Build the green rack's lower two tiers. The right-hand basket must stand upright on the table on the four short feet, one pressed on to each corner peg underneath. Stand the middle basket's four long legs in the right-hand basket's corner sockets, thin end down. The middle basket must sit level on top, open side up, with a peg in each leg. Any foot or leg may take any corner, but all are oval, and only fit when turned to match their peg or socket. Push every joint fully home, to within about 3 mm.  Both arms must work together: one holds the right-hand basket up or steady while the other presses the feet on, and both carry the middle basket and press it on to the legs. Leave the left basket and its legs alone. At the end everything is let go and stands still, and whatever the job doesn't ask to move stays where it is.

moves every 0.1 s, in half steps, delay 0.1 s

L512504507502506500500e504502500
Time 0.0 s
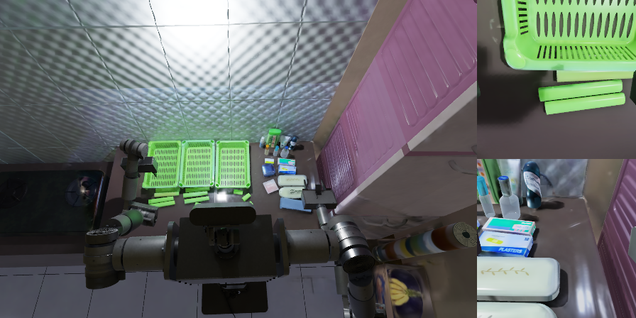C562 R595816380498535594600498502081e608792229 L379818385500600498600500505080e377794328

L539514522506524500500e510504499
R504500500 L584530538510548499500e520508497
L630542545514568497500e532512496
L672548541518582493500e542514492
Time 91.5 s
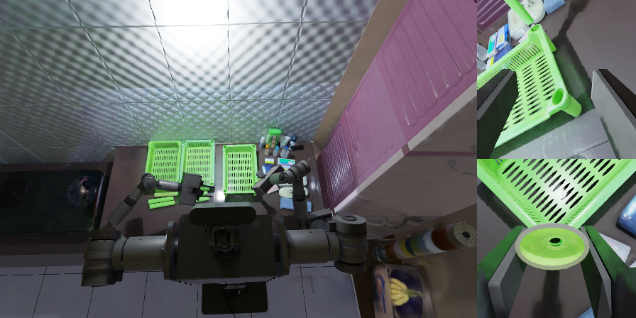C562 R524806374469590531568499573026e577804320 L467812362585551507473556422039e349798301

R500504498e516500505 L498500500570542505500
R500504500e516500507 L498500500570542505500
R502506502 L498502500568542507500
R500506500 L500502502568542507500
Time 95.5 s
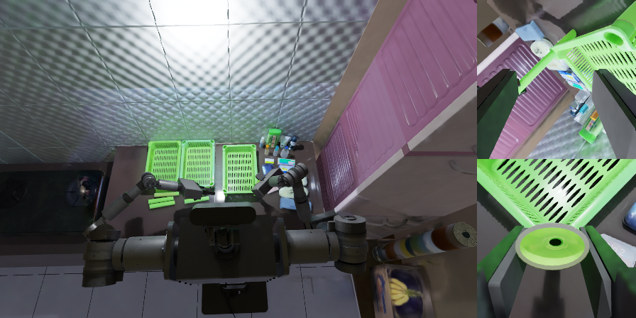C562 R523812374468589532569499573026e584806317 L467812362585551507456564563039e342791307

R500506500
R500506500
R502506500
R502504500
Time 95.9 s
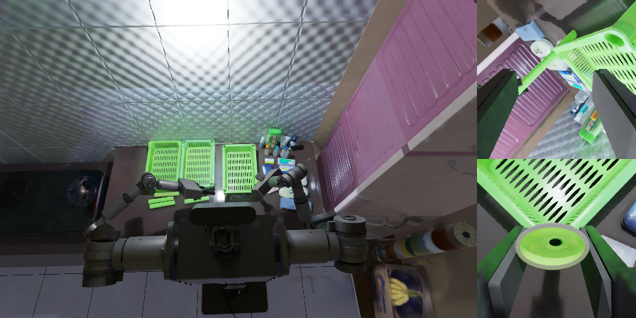C562 R523813374468589533569498573026e584806317 L467812362585551507456564563039e342791307

R500504498
R502504496
R502506496
R502504498
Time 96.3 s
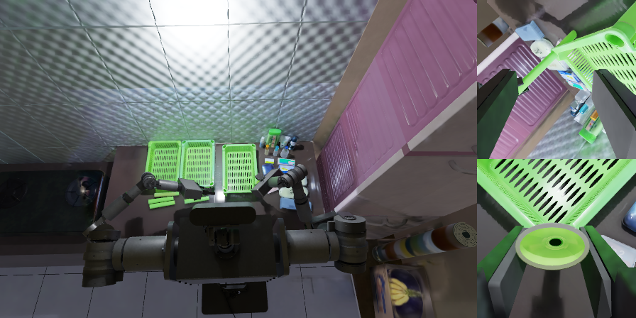C562 R523814374468589533569498572026e585807316 L467812362585551507456564563039e342791307

hold
R502502498
R502504498
hold
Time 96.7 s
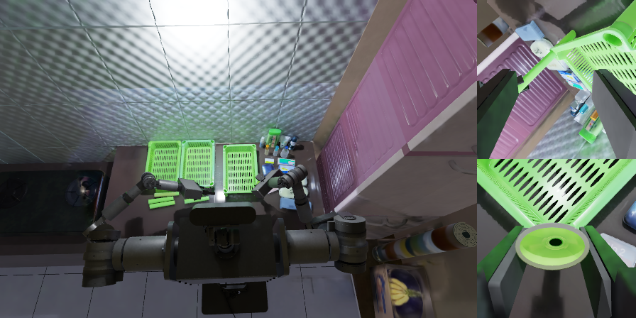C562 R523815374468589533569498572026e585807315 L467812362585551507456564563039e342791307

hold
R500498500
hold
R498498502
Re508498508
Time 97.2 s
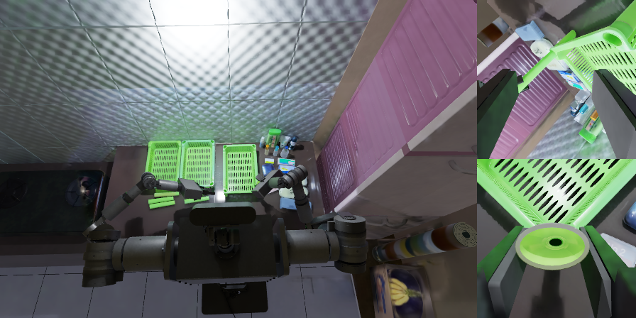C562 R523815374468589533569498573026e586807315 L467812362585551507456564563039e342791307

Re508498508
hold
hold
hold
